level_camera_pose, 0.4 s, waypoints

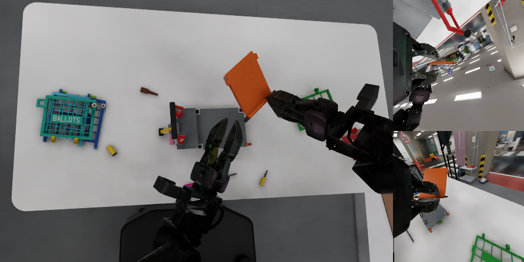R 310 657 193, -52 70 49, 46 71 -53, 11. L 201 643 127, 34 -20 92, 39 -85 -34, 34. Camera 843, 17 97 16, 98 -18 0
R577664298448570549546571447011 L550661282534480592539415466034

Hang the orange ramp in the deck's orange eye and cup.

R577664298448570549546571447000 L554663285534479592538414466033
